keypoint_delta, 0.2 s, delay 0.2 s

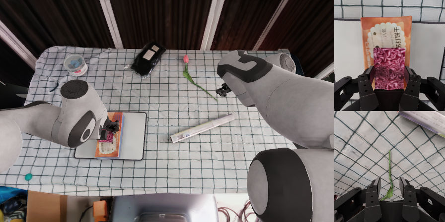R 245 751 449, -30 91 30, -71 0 -70, 35. L -245 778 261, -2 100 -2, -100 -2 0, 52. Camera 865, 0 91 41, 100 0 0

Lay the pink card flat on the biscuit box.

R500500500503500503497500497 L502510497544501503464498503
